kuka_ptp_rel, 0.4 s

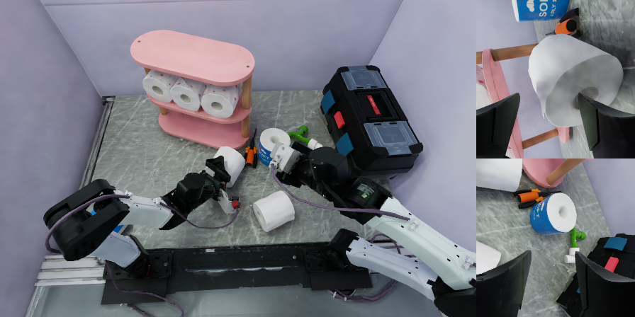R joints 44 43 43 -29 13 -36, 233 -157 226, 77 44 -45, 63 -49 61, 55. L joints -50 85 19 44 -5 83, 285 48 99, 68 -65 -34, -30 18 -94, 76. Camera -155 12 860, 53 -3 -85, -4 -100 1

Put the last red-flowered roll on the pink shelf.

L: PTP_REL {A1 0.39, A2 1.99, A3 1.09, A4 -0.99, A5 -0.26, A6 -0.21}
L: GRIP(75.2)
